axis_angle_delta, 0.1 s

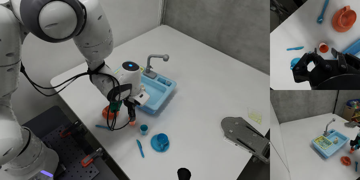R 454 -40 90, -2 0 -100, 57 82 -1, 59. Camera 98 -436 878, 47 48 -74, 72 -69 1

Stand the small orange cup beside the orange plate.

position: 0.7 0.1 -2.8; rotation: -0.06 -1.00 0.03 0.9; gripper: 5.8
